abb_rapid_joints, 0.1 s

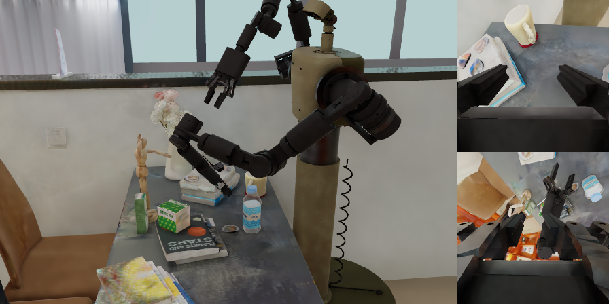R joints 70 96 -26 -103 -51 -40 35, 386 -47 417, 49 30 -82, -78 57 -26, 31. L joints -132 -110 123 -57 -54 101 111, 352 -5 105, -47 -53 -71, -45 83 -32, 76. Camera 492 1494 791, -10 -93 -34, -99 10 0
T_ROB_R: MoveAbsJ [69.8,96.5,-26.4,-102.7,-51.5,-40.2,34.6], vmax, fine, tool0;
T_ROB_R: g_MoveTo 30.5;
T_ROB_L: MoveAbsJ [-132.2,-110.0,122.6,-56.7,-54.4,100.8,110.7], vmax, fine, tool0;
T_ROB_L: g_MoveTo 75.6;

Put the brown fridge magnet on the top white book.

T_ROB_R: MoveAbsJ [69.1,96.6,-25.7,-100.9,-50.8,-42.2,33.4], vmax, fine, tool0;
T_ROB_R: g_MoveTo 31.5;
T_ROB_L: MoveAbsJ [-132.1,-110.0,123.0,-56.9,-54.6,100.7,110.5], vmax, fine, tool0;
T_ROB_L: g_MoveTo 76.8;
